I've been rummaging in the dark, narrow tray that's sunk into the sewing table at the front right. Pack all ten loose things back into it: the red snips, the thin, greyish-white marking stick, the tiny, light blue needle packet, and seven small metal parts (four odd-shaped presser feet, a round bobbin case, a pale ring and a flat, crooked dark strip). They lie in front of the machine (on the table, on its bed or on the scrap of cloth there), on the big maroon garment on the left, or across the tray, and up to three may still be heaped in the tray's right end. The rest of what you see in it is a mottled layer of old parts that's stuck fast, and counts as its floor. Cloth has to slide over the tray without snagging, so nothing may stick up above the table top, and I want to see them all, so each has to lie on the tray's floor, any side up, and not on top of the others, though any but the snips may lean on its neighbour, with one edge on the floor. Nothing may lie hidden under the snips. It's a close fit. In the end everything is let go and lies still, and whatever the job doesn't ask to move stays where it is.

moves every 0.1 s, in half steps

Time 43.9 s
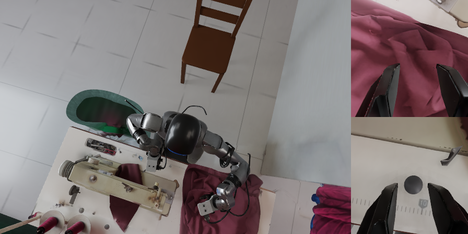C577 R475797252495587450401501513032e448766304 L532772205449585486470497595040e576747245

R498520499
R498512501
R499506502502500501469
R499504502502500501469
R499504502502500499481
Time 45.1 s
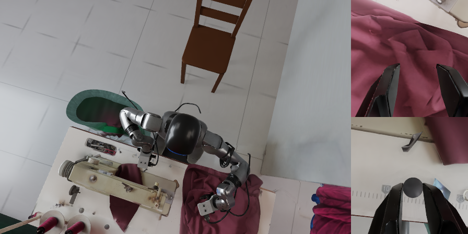C577 R462794259490589456402497517020e442755312 L532772205449585486470497595040e576747245

R377478528491514505490
R370480524490514507490
R358480521489514511490
R353480522489514513490
R350482529493514512490
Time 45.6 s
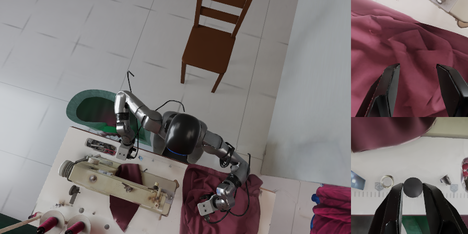C577 R435794268484589456404497528020e442738326 L532772205449585486470497595040e576747245

R350482535496514514490
R349484540497514513490
R350486542497514513490
R350488544499516513490
R357496546499516513490
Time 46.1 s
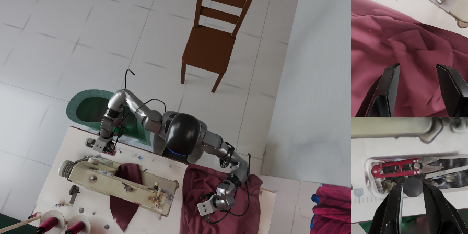C577 R406793277475587458408492538020e441734326 L532772205449585486470497595040e576747245

R365506546501514512490
R395514542503512510490
R421518537504508507490
R457510524504504505490
R475500515504502505490
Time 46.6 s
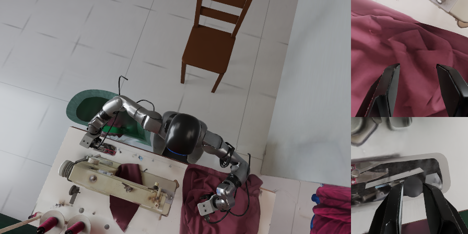C577 R390797283470587460411489544020e437737320 L532772205449585486470497595040e576747245

R488492508
R488490503
R488488501
R487488499
R489490499
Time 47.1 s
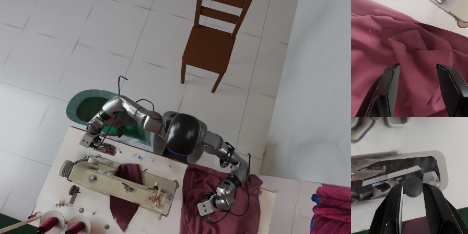C577 R389797284470587461411489544020e437737320 L532772205449585486470497595040e576747245

R491492498
R495494497
R498496499
hold
hold
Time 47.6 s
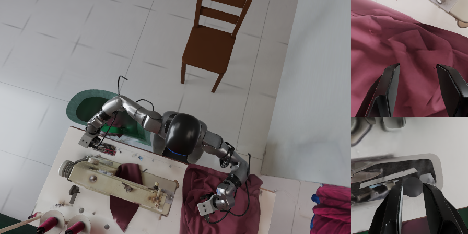C577 R388796283469586461411488544021e437737320 L532772205449585486470497595040e576747245

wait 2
R501514502500500500508
R501526502500498500500
R501534502
R504538505
R504526505
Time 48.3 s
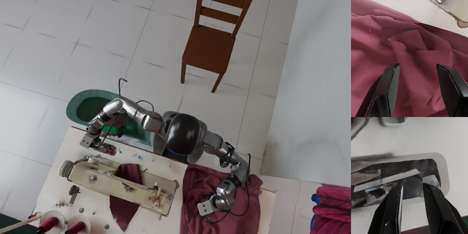C577 R388801283468586460411487543021e437740318 L532772205449585486470497595040e576747245

R504514505
R503508503501500498514
R502506501
R503506503499500498496
R505506503500500500490
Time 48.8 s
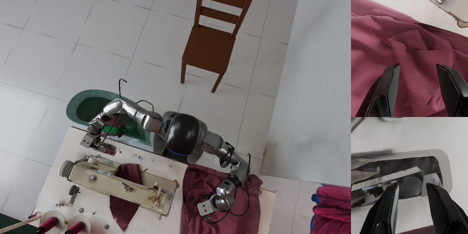C577 R388802283469586460411488543027e437741318 L532772205449585486470497595040e576747245

R502504501500500500495
R502504501
hold
hold
R502472499
R504444499
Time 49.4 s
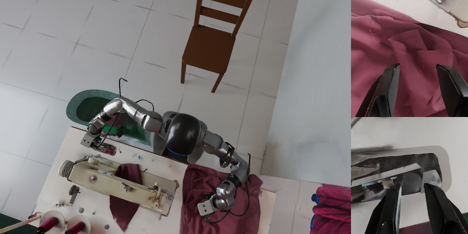C577 R388800285469587462411487543024e437740320 L532772205449585486470497595040e576747245

R541440482497502497500
R575450456491502496500
R612470440490502494514
R625480436488502495514
R635486440490502494508e531534529
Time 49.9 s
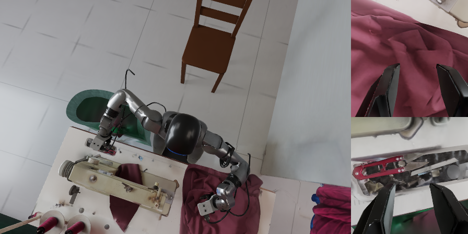C577 R407794278470587461412491546037e442735327 L532772205449585486470497595040e576747245

R636488446492502494500e528544519
R637492449496500493500
R638494451496500493500
R646502457497502488500
R649502461497502488500
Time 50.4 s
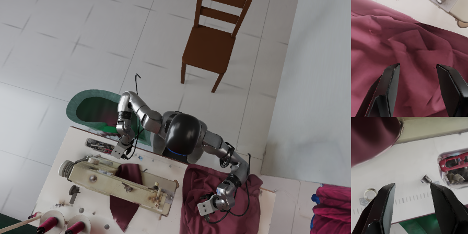C577 R436792267472586457413496549037e446746327 L532772205449585486470497595040e576747245

R635506464499502488500
R625510472499500490500
R588512488502500491500
R557508497503498495500
R527502501
